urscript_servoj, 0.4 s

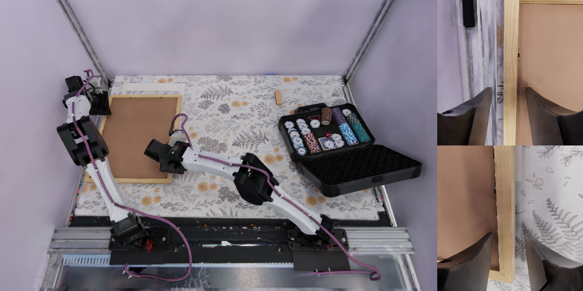R joints 65 148 132 -50 23 66, 271 215 24, 51 19 -84, -2 -97 -24, 38. L joints 27 143 122 -35 16 22, 541 541 31, 61 0 -79, 0 -100 0, 40. Camera -176 8 954, 50 2 -86, 1 -100 -2
servoj([1.1430, 2.5795, 2.2979, -0.8671, 0.3927, 1.1535]) # right
rq_move(144) # right
servoj([0.4626, 2.4901, 2.1226, -0.6097, 0.2778, 0.3816]) # left
rq_move(140) # left

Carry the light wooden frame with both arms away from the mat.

servoj([1.1458, 2.5861, 2.3026, -0.8724, 0.3969, 1.1577]) # right
rq_move(255) # right
servoj([0.4602, 2.5045, 2.1367, -0.6182, 0.2843, 0.3859]) # left
rq_move(255) # left
